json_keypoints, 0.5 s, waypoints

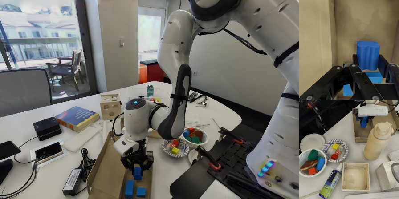R 368 293 52, -2 1 -100, -70 -72 1, 36. Camera 22 541 631, 67 -59 -46, -65 -76 2
{"arm": {"points": [370.6, 292.0, 171.9, 387.9, 312.8, 51.7, 348.8, 272.4, 52.2]}}

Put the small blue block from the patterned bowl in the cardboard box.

{"arm": {"points": [367.4, 288.3, 160.2, 374.3, 296.0, 40.2, 360.2, 281.7, 40.1]}}
